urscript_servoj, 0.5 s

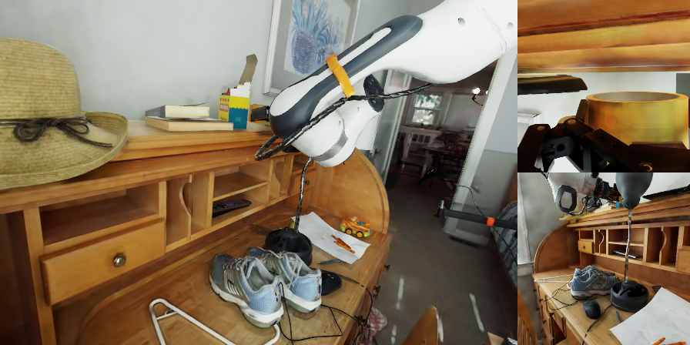R joints -13 19 13 -118 38 220 -30, 742 -170 625, 89 -40 -24, 41 91 0, 89. Camera 354 465 669, 50 -82 -27, -83 -54 11
servoj([-0.2330, 0.3230, 0.2193, -2.0524, 0.6562, 3.8316, -0.5169])
rq_move(1)

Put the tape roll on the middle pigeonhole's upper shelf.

servoj([-0.2265, 0.0690, 0.2762, -2.4380, 0.6535, 3.9256, -0.4021])
rq_move(117)
